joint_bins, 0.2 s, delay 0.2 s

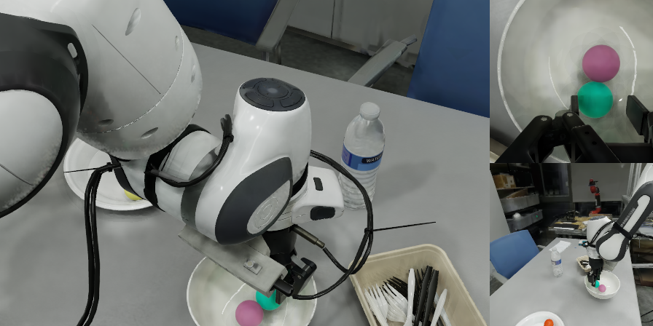R joints -13 27 7 -127 -8 154 2, 544 -51 57, 0 0 -100, 2 100 0, 52. Camera 105 -353 835, 56 43 -71, 61 -79 0

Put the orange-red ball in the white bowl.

126 118 130 122 130 124 127 149
